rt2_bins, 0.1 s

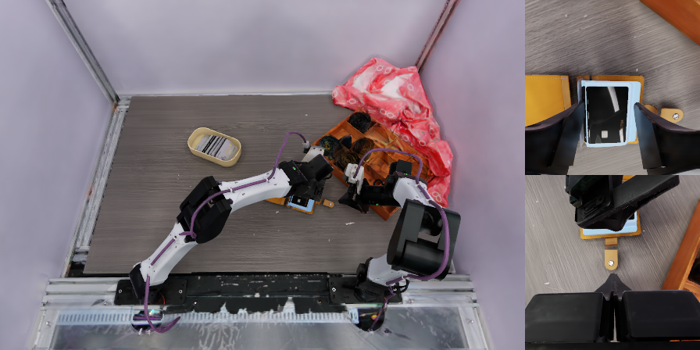R 258 -264 58, 32 78 -54, 92 -38 -1, 0. L 314 -155 25, 53 -22 -82, -34 -94 4, 66. Camera -158 -29 966, 49 1 -87, -1 -100 -2

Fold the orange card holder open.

0 128 128 128 128 128 128 255 128 128 128 128 128 128 78
